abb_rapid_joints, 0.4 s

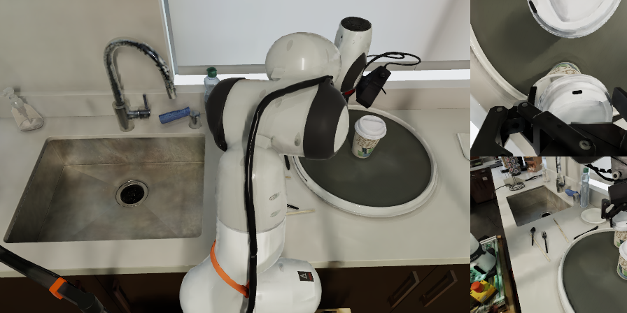R joints 2 17 -32 -109 10 135 -87, 589 -315 143, 16 -12 -98, -77 60 -20, 88. Camera -241 36 913, 65 -2 -76, -4 -100 0
MoveAbsJ [2.3,17.3,-32.2,-108.5,10.3,135.3,-86.7], vmax, fine, tool0;
g_MoveTo 87.9;

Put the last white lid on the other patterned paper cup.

MoveAbsJ [2.2,17.3,-32.2,-107.7,10.3,134.5,-86.6], vmax, fine, tool0;
